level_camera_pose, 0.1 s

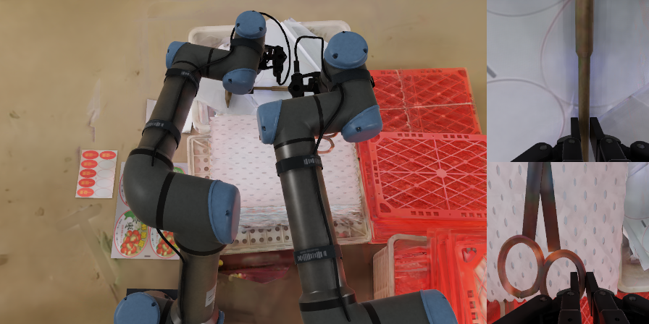R 200 1044 470, 3 100 -1, -2 1 100, 10. L 17 1261 680, 0 100 0, -2 0 -100, 12. Camera 1588, 0 94 33, 100 0 0
R550761367503600499498501600010 L504815420500600500498500400012

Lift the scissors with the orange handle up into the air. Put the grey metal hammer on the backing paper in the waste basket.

R550761367503600499498501600000 L505819420500600500498499400000
